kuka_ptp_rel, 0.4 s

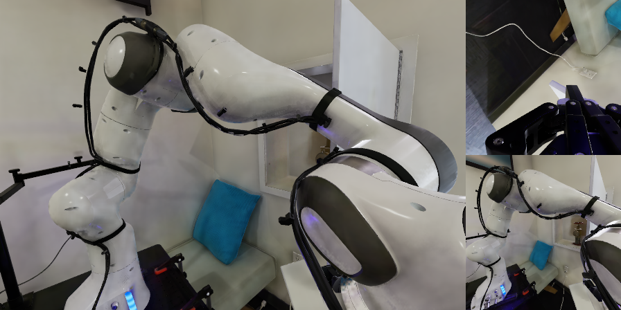R joints -39 27 -38 -106 41 95 -69, 266 -450 155, 31 53 -79, 34 72 61, 0. Camera -54 -625 519, 58 79 -20, 79 -60 -6

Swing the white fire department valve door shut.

PTP_REL {A1 -4.04, A2 4.04, A3 5.31, A4 4.95, A5 9.01, A6 -4.24, A7 -1.11}
GRIP(0.4)
